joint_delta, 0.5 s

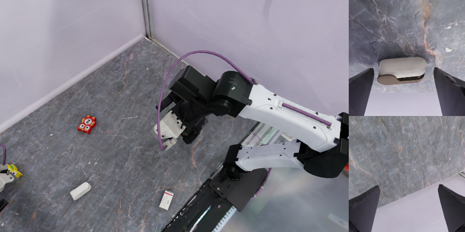R joints 19 57 64 -67 -1 -74, 227 -254 216, 47 19 -86, 87 2 48, 84. L joints 3 148 135 -79 -5 84, 485 377 24, -3 9 -100, -99 -14 2, 85. Camera -1 8 805, 34 -36 -87, -72 -70 1

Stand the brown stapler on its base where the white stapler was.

R500500500500500500501 L503505497512501487500
